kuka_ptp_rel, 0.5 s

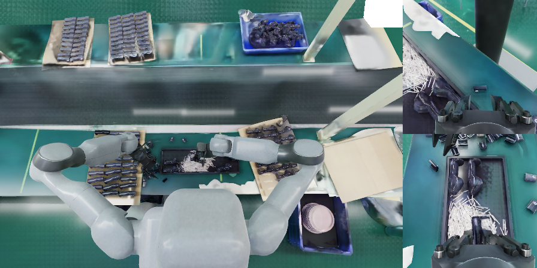R joints 19 48 -80 110 53 -41 -22, 354 14 66, -1 42 -91, 100 3 0, 17. L joints -43 -41 122 -98 -24 -29 43, 269 211 50, -42 -43 -80, -72 70 0, 38. Camera 74 -41 1285, 33 1 -94, 0 -100 -1

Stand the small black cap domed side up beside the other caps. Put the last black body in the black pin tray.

R: PTP_REL {A1 2.89, A2 10.86, A3 -2.78, A4 -6.39, A5 10.39, A6 1.02, A7 5.95}
R: GRIP(0.0)
L: PTP_REL {A1 0.86, A2 0.73, A3 -1.56, A4 0.09, A5 0.16, A6 0.16, A7 1.08}
L: GRIP(39.0)
